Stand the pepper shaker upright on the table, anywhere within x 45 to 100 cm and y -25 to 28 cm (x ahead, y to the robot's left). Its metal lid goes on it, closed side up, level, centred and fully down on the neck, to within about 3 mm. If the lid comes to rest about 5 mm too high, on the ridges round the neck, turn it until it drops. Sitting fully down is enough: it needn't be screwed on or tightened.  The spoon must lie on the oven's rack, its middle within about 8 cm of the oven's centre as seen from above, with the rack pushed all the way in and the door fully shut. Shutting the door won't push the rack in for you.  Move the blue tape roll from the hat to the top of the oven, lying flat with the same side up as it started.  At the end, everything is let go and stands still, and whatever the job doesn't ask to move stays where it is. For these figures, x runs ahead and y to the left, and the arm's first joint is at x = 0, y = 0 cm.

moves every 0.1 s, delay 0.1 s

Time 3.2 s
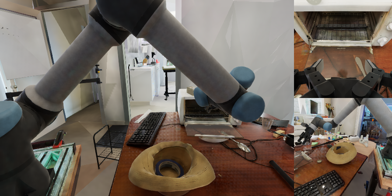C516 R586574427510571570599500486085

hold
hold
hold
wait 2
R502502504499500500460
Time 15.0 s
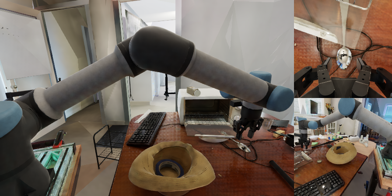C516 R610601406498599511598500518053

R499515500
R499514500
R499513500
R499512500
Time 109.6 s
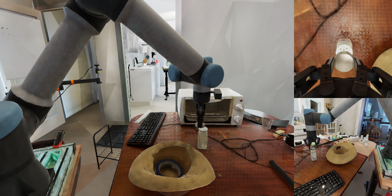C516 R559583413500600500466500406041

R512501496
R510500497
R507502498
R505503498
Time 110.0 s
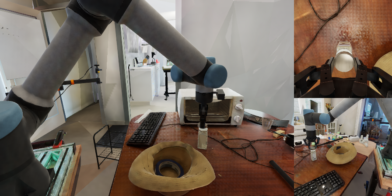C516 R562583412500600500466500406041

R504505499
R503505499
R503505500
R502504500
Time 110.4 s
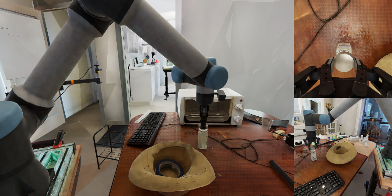C516 R562585411499600500466500406041

R502504500
R502504500
R502504500
R501504500
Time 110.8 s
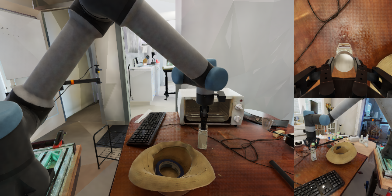C516 R562586411500600500466500406041

R501503500
R501503500
R501503500
R501504500
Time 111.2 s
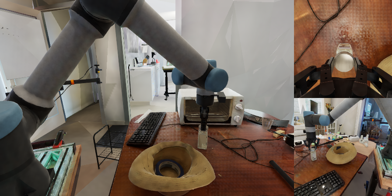C516 R563587412500600500466500406041

R501504500
R501504499
R500504499
R500505499
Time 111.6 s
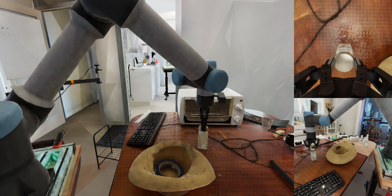C516 R563587412500600500466500406041

R500505499
R499505499
R499505499
R498505499
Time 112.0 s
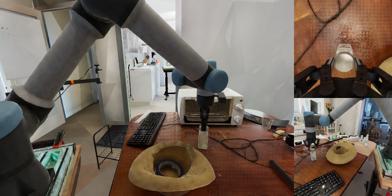C516 R563587412501600500466500406041

R498505499
R498505499
R498505499
R498505499
R498505499
R498504499
R498504499
R498505499
R498505499
R498499499
R498492499
R498491499
R499491499500496501490
R500492499500492500490
R501493500500470500490
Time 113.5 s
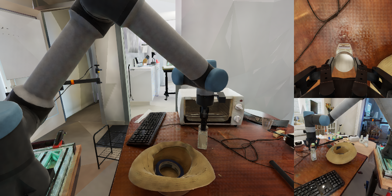C516 R562586411499600500466500406041

R502494500500448499490
R502495500500431499490
R502495500501420499490
R502496500501437499490
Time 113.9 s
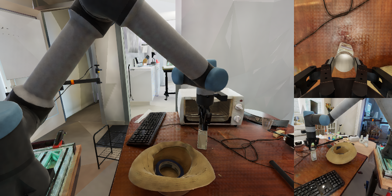C516 R562586411499600500501500400041

R502498500500456499490
R502499500500475499490
R501500500500487500490
R501501500500494500490
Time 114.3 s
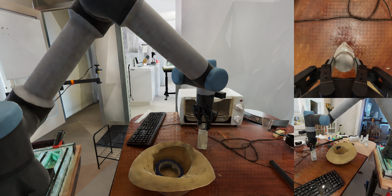C516 R563586411500600500543500410041

R501502500
R501502500
R501503500
R501503500
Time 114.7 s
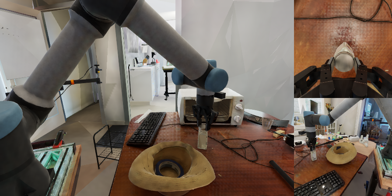C516 R563587411500600500546500411041

R501503500
R501503500
R501504500
R500504500
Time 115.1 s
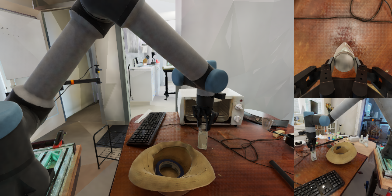C516 R563587411500600500547500412041

R500504500
R500503500
R500502500
hold
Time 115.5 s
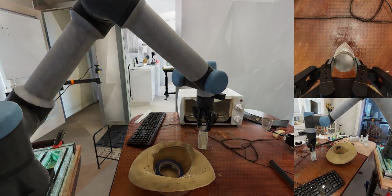C516 R563588411500600500547500412041

hold
hold
R500501500500500500521
R500500500500500500521
R500500500500500500521
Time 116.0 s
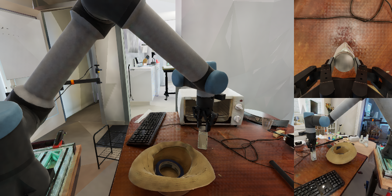C516 R563588411500600500547500412041

R500500500500500500521
R500500500500500500515
hold
hold
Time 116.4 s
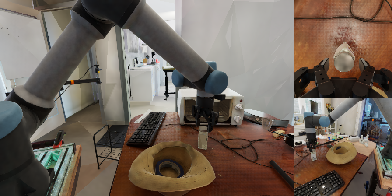C516 R563588411500600500547500412062

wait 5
R500494500
R500488500
R500482500
R501477500
R501473500
R502472501
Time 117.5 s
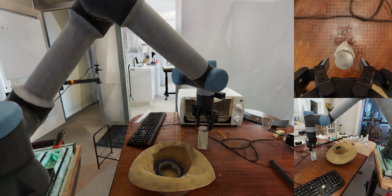C516 R562587411499600500547500412062

R502476501
R503482501
R503487501
R503491501
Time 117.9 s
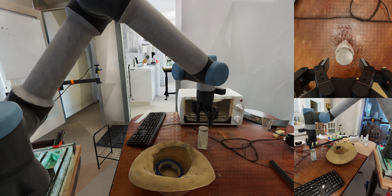C516 R562582411499600500547500412062

R502492501
R502493501
R502494501
R502496500
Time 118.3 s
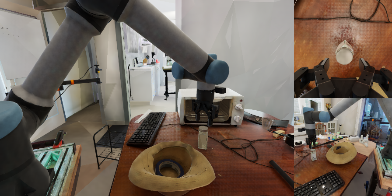C516 R562581411499600500547500412062

R501498500
hold
hold
hold
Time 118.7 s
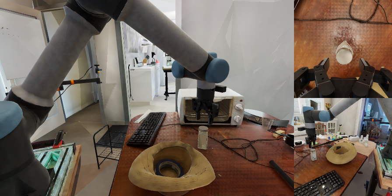C516 R563579411500600500547500412062

hold
R498501495500501500500
R493500483500504500500
R484499465499508499500
R472498445499513498500
R459498426498518498500
R445499412498522497500
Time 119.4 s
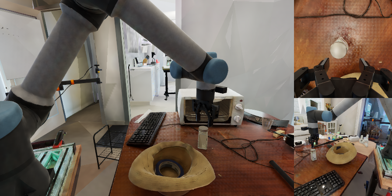C516 R560579404501600500541499409062

R431500403497525497500
R419502401497527497500
R434502424497521498500
R429504429498521498500
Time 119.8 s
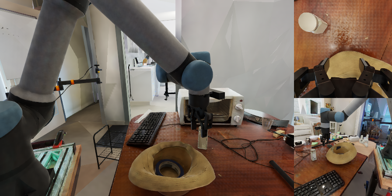C516 R546578382503600497523497403062

R426505435498520498500
R424507439498519498500
R428507447498518498500
R442507460498514498500
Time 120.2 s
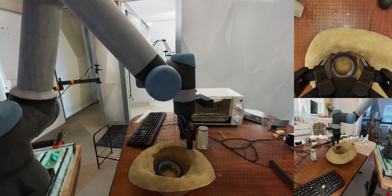C516 R529579366504600495506495400062

R460505474498509499500
R476504485499506499500
R486503492499503500500
R493502496
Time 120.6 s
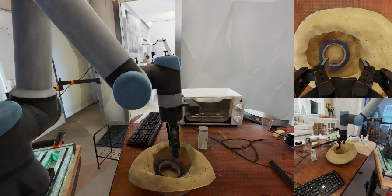C516 R518580359505600493497494400062

R495502498
R497501499
R498501499
hold
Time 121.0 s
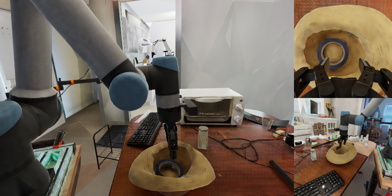C516 R517580358505600493496493400062

hold
hold
hold
R500506500500500501468
R499512500500500501468
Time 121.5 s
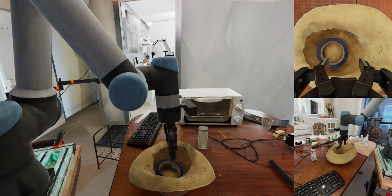C516 R516580358505600493496493400062

R499514500500500501468
R499518500
R499520500500500502484
R499518500
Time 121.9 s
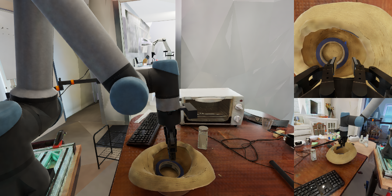C516 R516583358504600493496493400031

R499520500
R499521499500500502500
R499519499
R499520499
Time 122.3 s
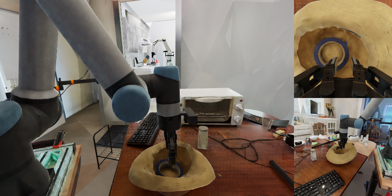C516 R516587358503600493496493400030

R499522498500500502500
R499519499
R499520498
R498520497
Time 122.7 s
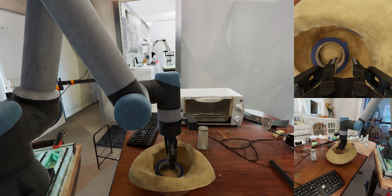C516 R516592357502600493496493400030

R498519497
R498519497
R499518497
R499517497
